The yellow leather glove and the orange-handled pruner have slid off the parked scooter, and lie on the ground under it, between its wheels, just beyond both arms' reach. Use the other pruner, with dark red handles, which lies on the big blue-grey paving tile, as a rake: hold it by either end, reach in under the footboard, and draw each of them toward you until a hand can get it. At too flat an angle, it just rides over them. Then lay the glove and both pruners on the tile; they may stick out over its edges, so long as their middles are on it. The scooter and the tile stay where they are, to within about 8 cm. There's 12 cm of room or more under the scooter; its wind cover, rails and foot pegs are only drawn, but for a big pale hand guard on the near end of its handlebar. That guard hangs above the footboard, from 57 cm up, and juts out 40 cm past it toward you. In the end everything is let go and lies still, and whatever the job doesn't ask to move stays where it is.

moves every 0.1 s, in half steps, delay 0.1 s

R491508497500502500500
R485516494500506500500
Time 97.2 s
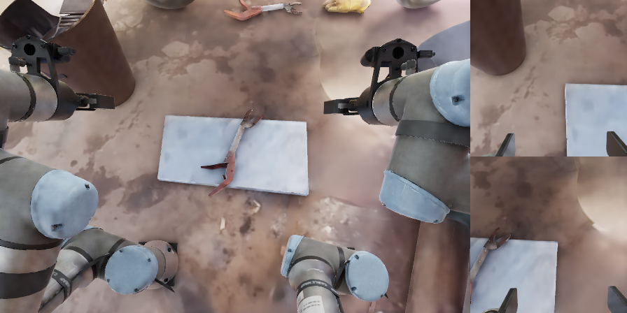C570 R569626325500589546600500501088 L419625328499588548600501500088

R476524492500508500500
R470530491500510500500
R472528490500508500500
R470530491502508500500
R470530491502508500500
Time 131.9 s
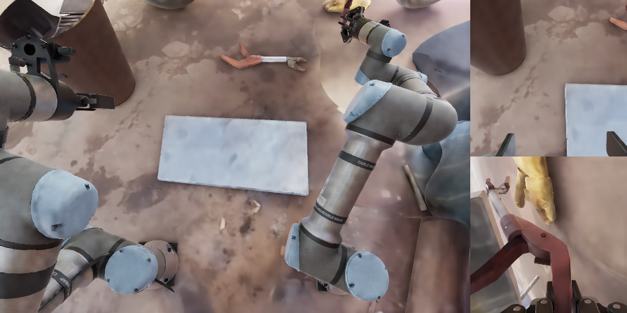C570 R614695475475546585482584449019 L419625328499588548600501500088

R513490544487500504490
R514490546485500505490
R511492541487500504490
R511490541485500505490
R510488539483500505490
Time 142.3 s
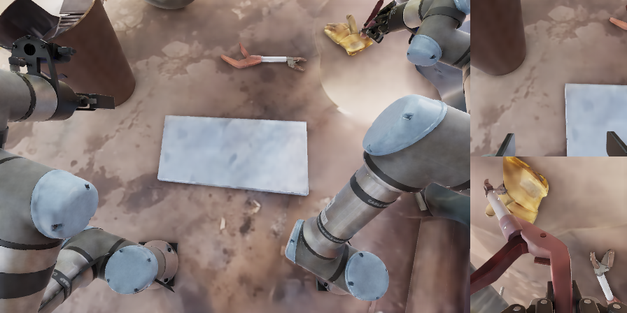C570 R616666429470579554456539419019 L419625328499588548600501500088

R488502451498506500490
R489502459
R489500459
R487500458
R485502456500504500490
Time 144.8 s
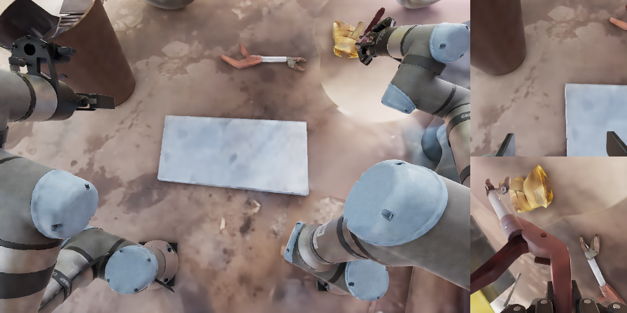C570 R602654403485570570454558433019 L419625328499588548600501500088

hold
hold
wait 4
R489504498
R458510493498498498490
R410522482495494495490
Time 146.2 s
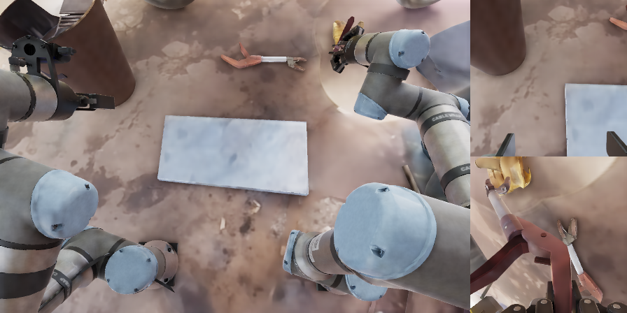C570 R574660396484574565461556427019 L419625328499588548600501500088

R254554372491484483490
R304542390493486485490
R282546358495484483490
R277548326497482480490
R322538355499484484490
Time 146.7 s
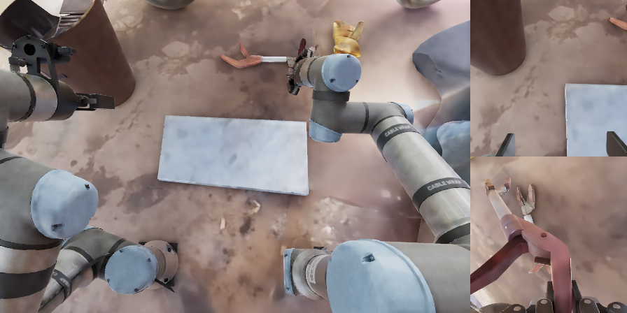C570 R541667379486578561472556422019 L419625328499588548600501500088

R315540324501482482490
R323538300505482481490
R364530336506486485490
R366528315507484483490
R381526305510484484490
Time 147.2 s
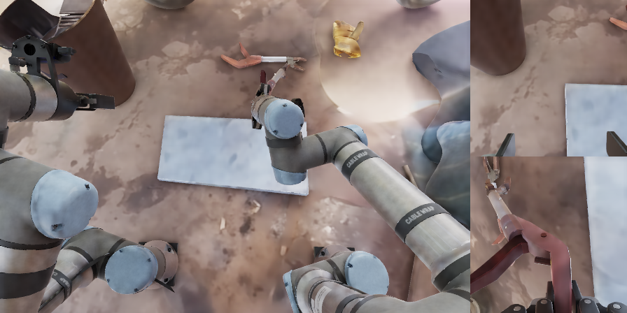C570 R515673352488579561484559421019 L419625328499588548600501500088

R389524291512482484490
R403520291514482486490
R424516308514484488490
R445512339514486490490
R466508382511490492490
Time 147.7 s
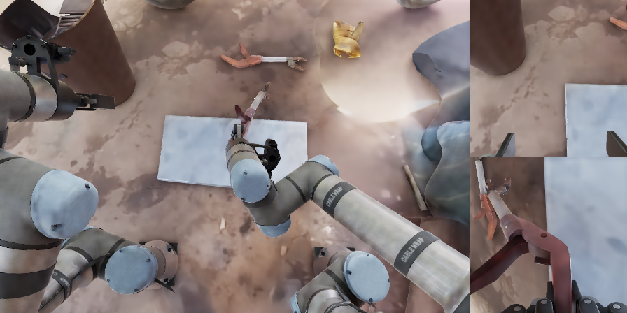C570 R499676321488575565497565424019 L419625328499588548600501500088

R481504424507492495490
R491502457506496497490
R496500478
R498500490
R499500494
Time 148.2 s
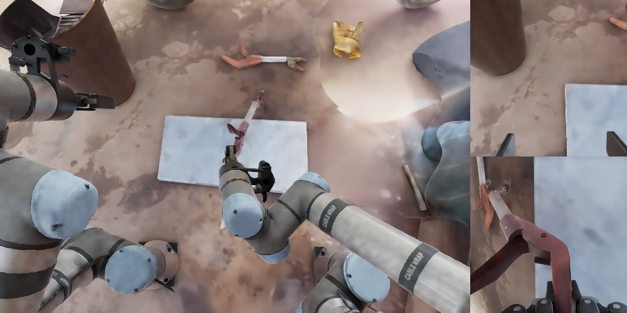C570 R497677314488574566500567426019 L419625328499588548600501500088

hold
hold
hold
R498512498501500496490
R495524497502498489490
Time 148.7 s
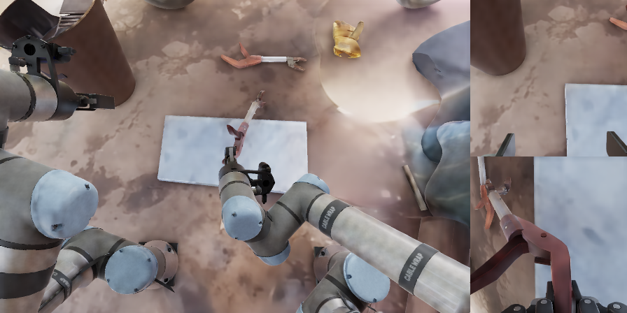C570 R497677313488573567500567426019 L419625328499588548600501500088

R493534495502496486490
R493536495501496484490
R493540493503496481490
R493542493503496481490
R491544493503496479490
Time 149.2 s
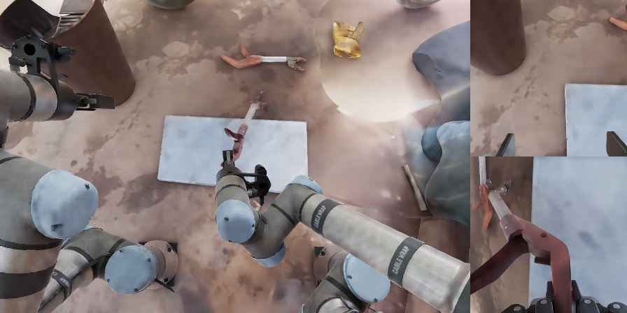C570 R496682312493573568507568427019 L419625328499588548600501500088

R490546491505496479490
R490546491504494477490
R491542493503496479490
R491542493501494480490
R491544493500494478490
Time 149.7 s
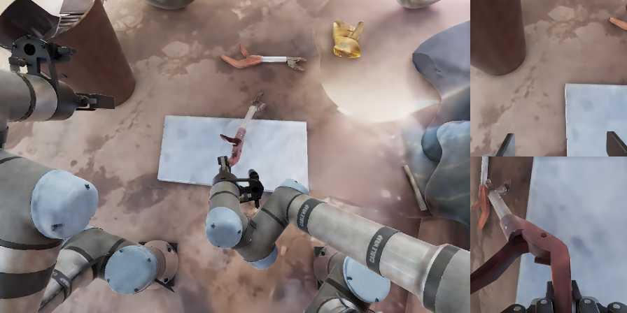C570 R495688311499573569515568428019 L419625328499588548600501500088

R491546495498492476490
R491548495498492474490
R491548495498492474490
R489548496493490473490
R489548496491490471490
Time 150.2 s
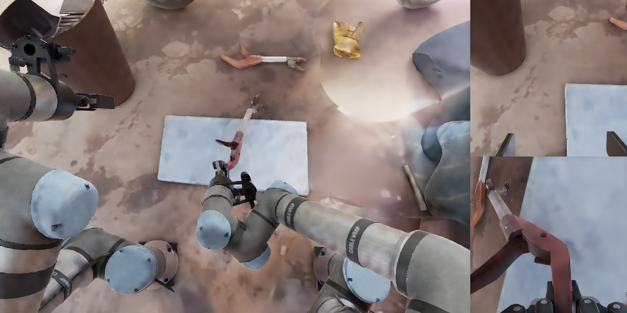C570 R493696310506573568527565429019 L419625328499588548600501500088

R489550496489488469490
R491546497489490471490
R491548497487488470490
R491548497485488470490
R491550497485488468490
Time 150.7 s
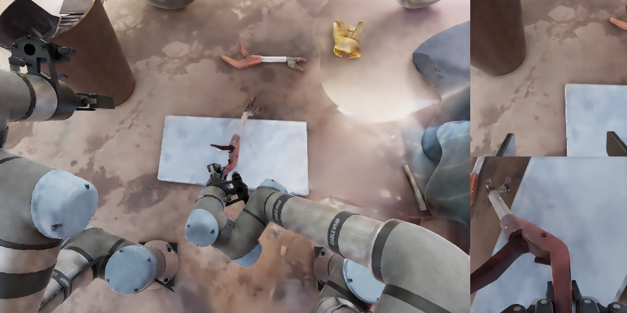C570 R492703309513575564541555427019 L419625328499588548600501500088

R494542499485490472490
R494542499481488471490
R494544499477486469490
R494540499477488469490
R493544497470486466490
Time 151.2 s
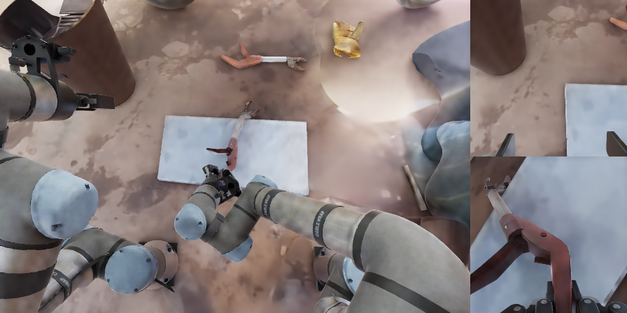C570 R491709309521579558553541425019 L419625328499588548600501500088

R495546497464486465490
R496542499464486467490
R497538496465486469490
R500532498474490478490
R500526500481494485490
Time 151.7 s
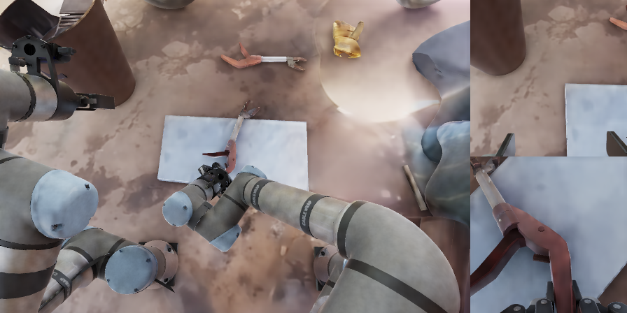C570 R490714308530583547563519425020 L419625328499588548600501500088

R502520500489496492490
R502514500493498495490
R502510500495500497527
R502508502498500498527
R500506502498500498527
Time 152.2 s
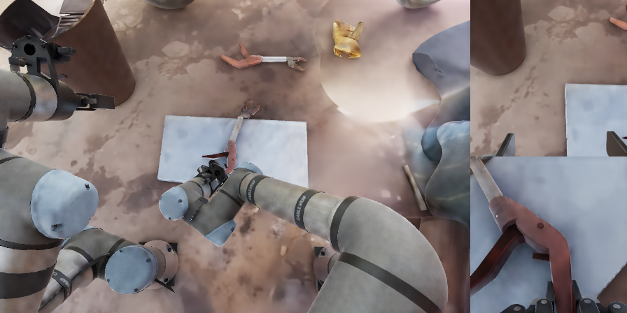C570 R490716308532584544564515425019 L419625328499588548600501500088

R500504502498500500527
R500504502498500500524
R500502500500500500508
hold
hold
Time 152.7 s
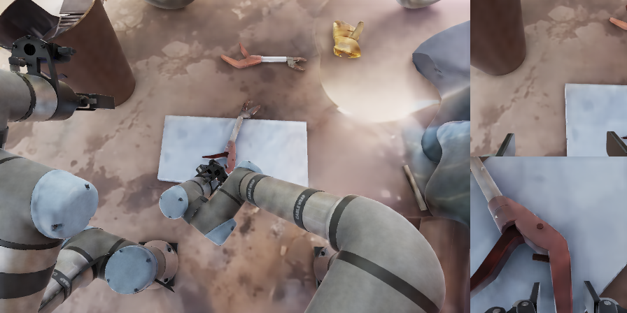C570 R490716308532584544564515425046 L419625328499588548600501500088

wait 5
R502476500500500500512
R502454500500500500512
R500420512498500500528
R496392525500500500528
R491384556500500500531
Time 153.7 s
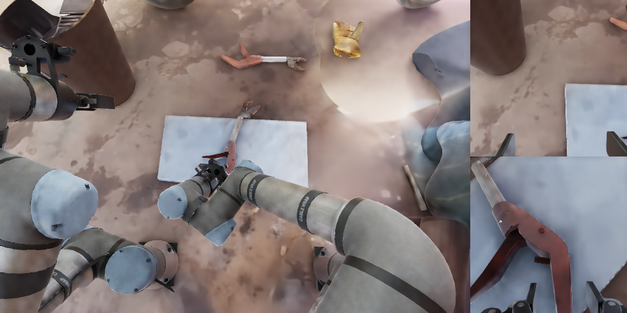C570 R490711308532584544564515425058 L419625328499588548600501500088

R489384581500500500526
R489398591500500500523
R489412591500500500515
R493438568500502500510
R495460545500502500505
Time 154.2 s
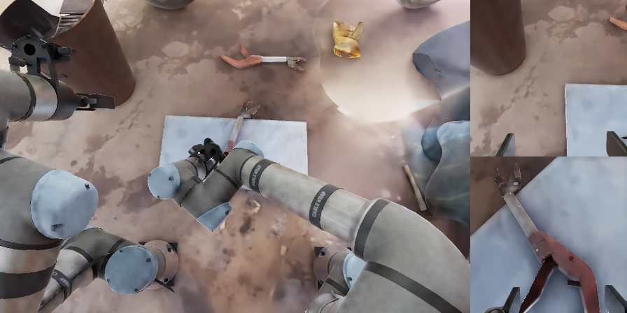C570 R488696320533584544564515425086 L419625328499588548600501500088

R498476527
R498488514
R499494508
R501498506
hold
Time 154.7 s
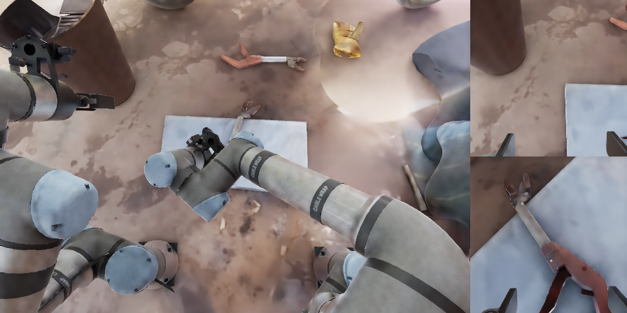C570 R488693323533584544564515424088 L419625328499588548600501500088

hold
hold
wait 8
R497500505498500500500
R492502524494504503500
R484506553491508506500
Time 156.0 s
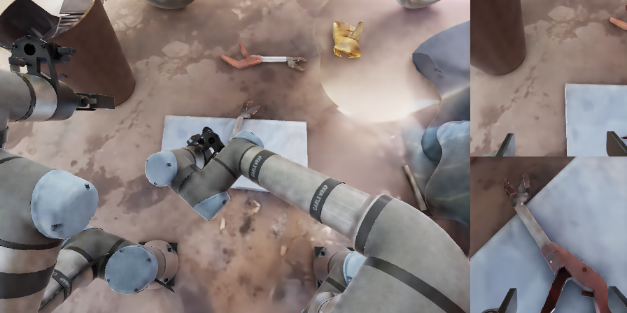C570 R488693323533584544564514424088 L419625328499588548600501500088

R479512595486514510500
R478518635480520515500
R478526676475526520500
R486532713472530525500
R498538746468534530500
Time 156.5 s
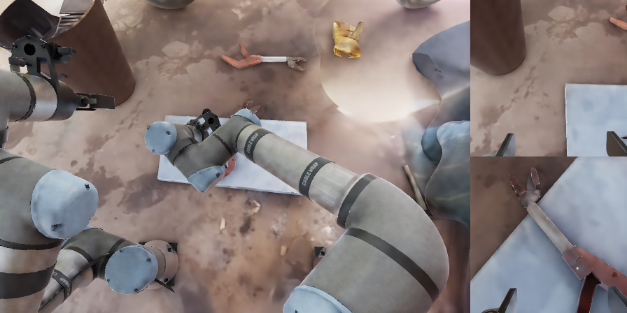C570 R484696341530590532555511418088 L419625328499588548600501500088

R504532698476528524500
R522536717474530529500
R543540736475534532500
R542532692480528528500
R564538718479530532500
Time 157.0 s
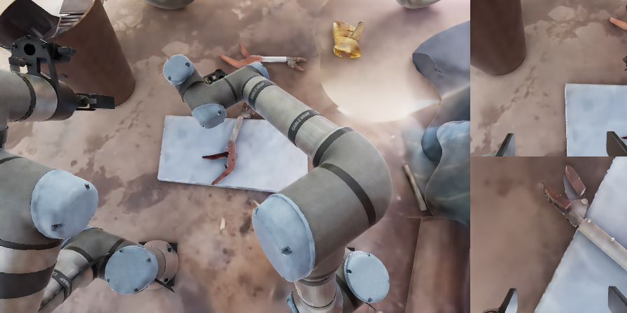C570 R486701374520597515540506408088 L419625328499588548600501500088

R589542735480534536500
R578534690483526529500
R605538710483530533500
R629542716484532537500
R609532671489526530500
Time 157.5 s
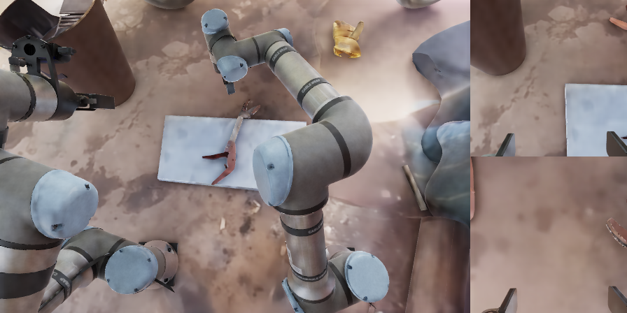C570 R500707408503600503523502403088 L419625328499588548600501500088

R631536679489530534500
R647536677492530536500
R665538678492532538500
R674536668494530537500
R666532647495528533500
